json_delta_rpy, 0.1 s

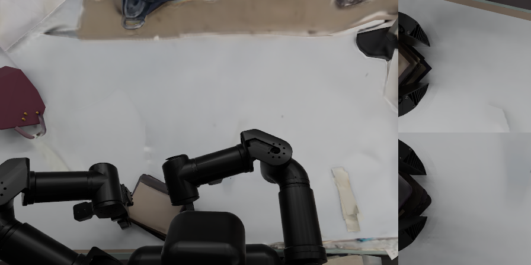R 300 54 13, 0 -2 -100, -97 -25 1, 65. L 249 270 9, -1 2 -100, 97 24 0, 58. Camera -18 -4 1198, 44 1 -90, -1 -100 -2

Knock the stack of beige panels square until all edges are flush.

{"right": {"position": {"x": -0.8, "y": -0.8, "z": 0.7}, "rotation": {"roll": 0.1, "pitch": -0.3, "yaw": 0.3}, "grip": 0.55}, "left": {"position": {"x": 1.0, "y": 0.8, "z": 0.5}, "rotation": {"roll": 0.2, "pitch": 0.1, "yaw": 0.1}, "grip": 0.49}}
